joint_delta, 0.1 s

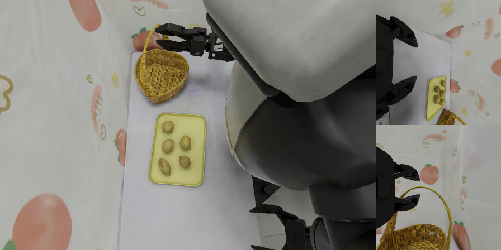R joints 72 -19 -7 -140 -114 -22 35, 257 -377 278, 97 -22 7, 7 -4 -100, 45. L joints 96 19 2 -120 9 -35 5, 27 263 115, 80 -12 -58, -14 -99 1, 92. Camera 207 134 808, -3 -32 -95, -99 10 0

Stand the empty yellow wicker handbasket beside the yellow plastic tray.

R450478498503492481462501
